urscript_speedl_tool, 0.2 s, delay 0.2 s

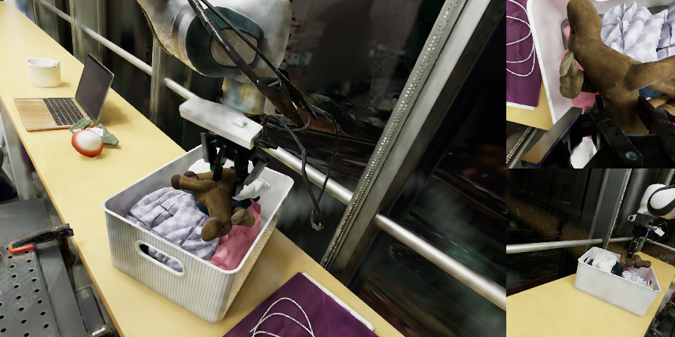R 18 326 496, 0 100 0, -86 0 51, 48. Camera 540, 11 48 87, 98 -22 0

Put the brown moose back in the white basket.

speedl(in_tool([0.002, 0.000, 0.057, 0.00, 0.00, 0.00]), a=5)
rq_move(227)
